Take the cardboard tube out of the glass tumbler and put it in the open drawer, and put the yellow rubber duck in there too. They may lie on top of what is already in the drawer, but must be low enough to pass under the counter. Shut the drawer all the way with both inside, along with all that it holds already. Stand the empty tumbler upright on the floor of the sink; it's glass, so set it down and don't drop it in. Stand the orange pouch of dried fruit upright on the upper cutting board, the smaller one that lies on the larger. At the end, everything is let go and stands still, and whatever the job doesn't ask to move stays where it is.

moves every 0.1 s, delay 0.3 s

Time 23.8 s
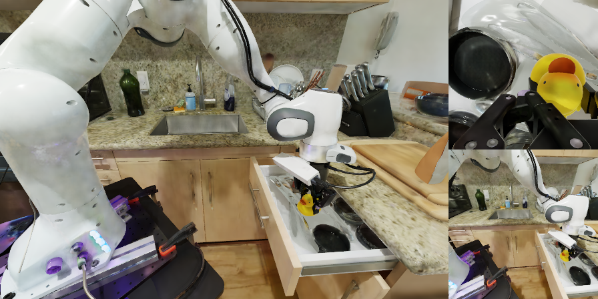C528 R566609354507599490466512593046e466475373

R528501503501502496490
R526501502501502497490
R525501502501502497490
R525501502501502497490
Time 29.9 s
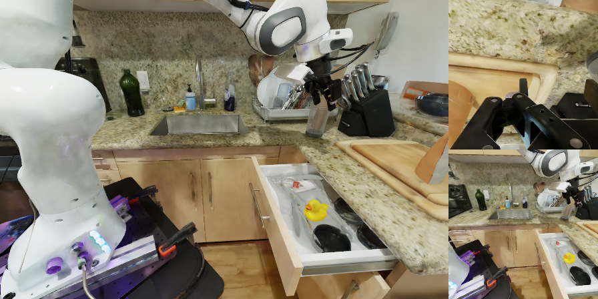C528 R583536401549586517476494597065e443451362

R526448562513504484500
R525456556511503485500
R522468544508503488500
R520476536506503490500
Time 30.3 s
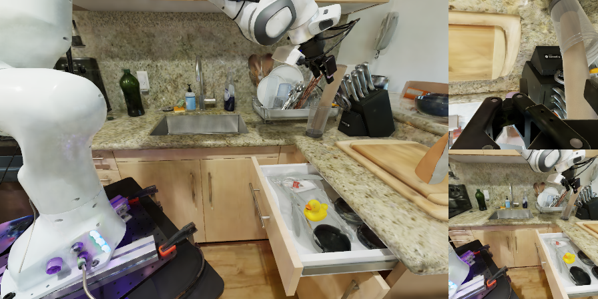C528 R588518421563573527477483596065e441452365

R517485524504502493500
R514491517503501495500
R512494511503501496500
R511495509503501496500
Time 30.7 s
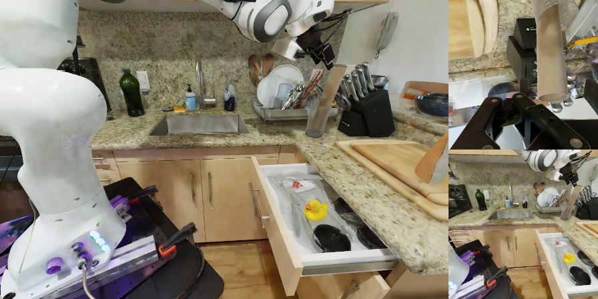C528 R592508432570565531477479595065e442454369

R511495508502501497500
R510496509502501497500
R509498508502500497500
R506499506
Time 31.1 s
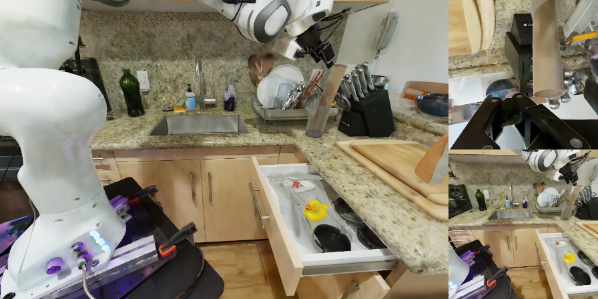C528 R593507434571563531477478595065e442456370

R504500503
hold
R499498500
R498498500
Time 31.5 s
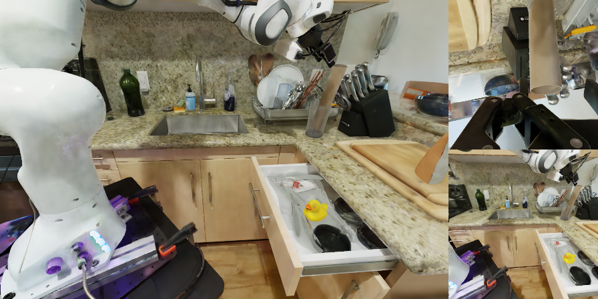C528 R595507436573561532478477595065e444457371

R498499499
R497500499
R497500499
R497500499
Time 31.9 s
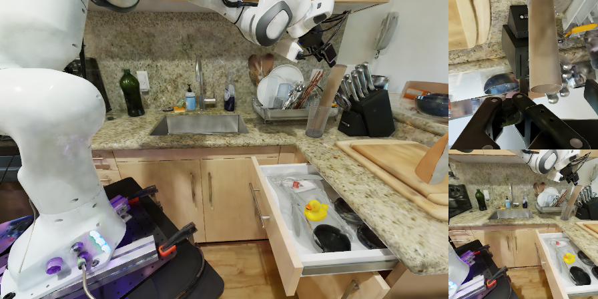C528 R595507436573560532478477595065e444458372

R497500499
R497500499
R497500499
R506507503500500501518
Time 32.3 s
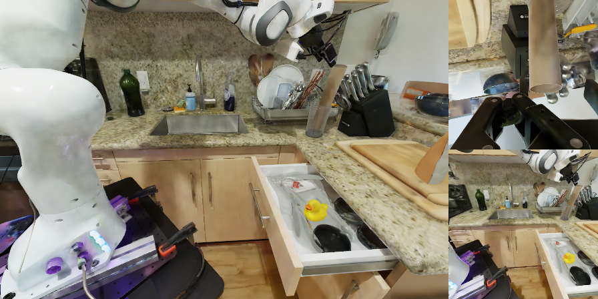C528 R595507436573560532477478595065e444458372

R514515508500500501518
R527526513500500500514
R539533518499501499505
R544535519
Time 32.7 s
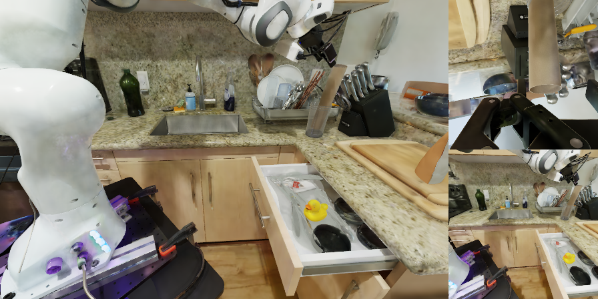C528 R595507436573561532477477595073e445458372

R545535520
R539530519
R534525518
R524517515
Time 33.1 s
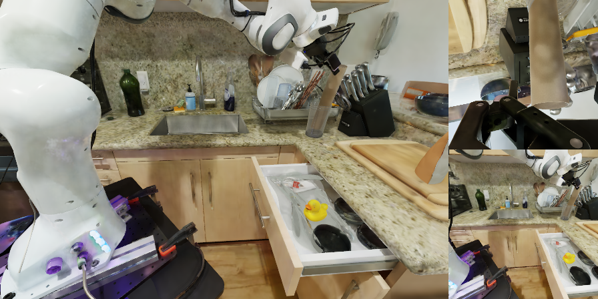C528 R601513439572561533477476594083e451463374

R516511512
R510508509
R506506508
R505507506
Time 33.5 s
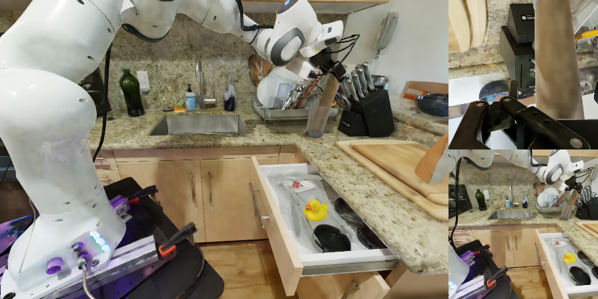C528 R610520442574560532476479595083e458473378

R504507504
R504506502
R502503500
hold
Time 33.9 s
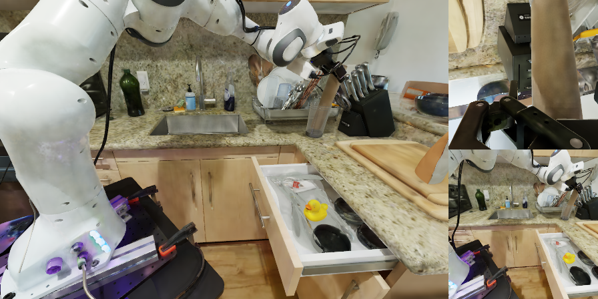C528 R612521444573560532476478595083e460475378

hold
R500498498
R499499498
R499499498
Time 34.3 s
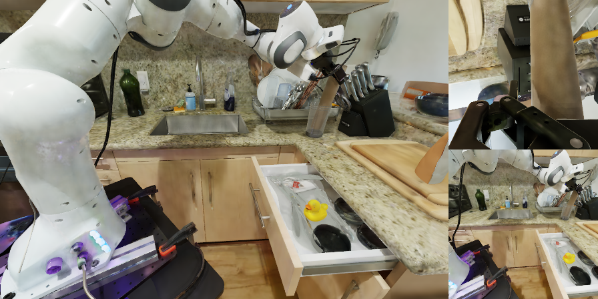C528 R612523445573560532477477595083e461477379

hold
hold
R498500500
R498501500
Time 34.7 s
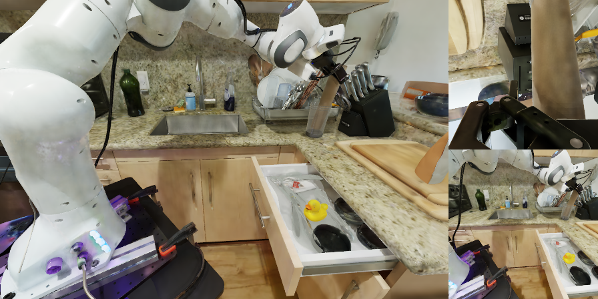C528 R613522444573560532477477595083e461477379

R498500500
R498500500500500500460
R498500500500500500460
R498500499500500500460
R499500499500500500460
R499500499500500500460
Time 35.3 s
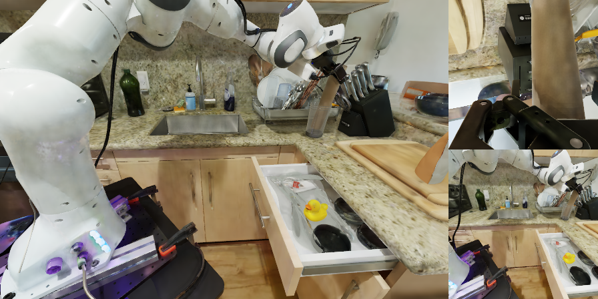C528 R613522444573560532477478595075e461477379

R499500499500500501460
R499500499500500501460
R499500499500500501460
R499500499500500500460
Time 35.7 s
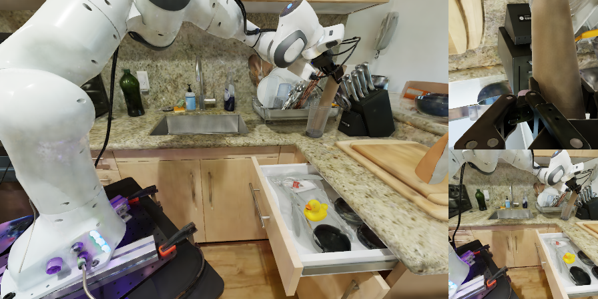C528 R613522444573560532477478595044e461477379

hold
hold
hold
hold
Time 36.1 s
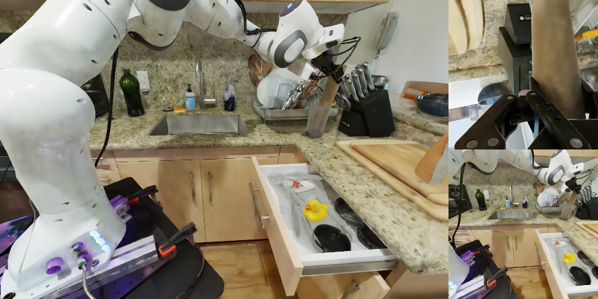C528 R613522444573560532477478595043e461476379

hold
R498488498
R497476498
R496453496
R494435495
R493419494
R493409495
R490419494498497503490
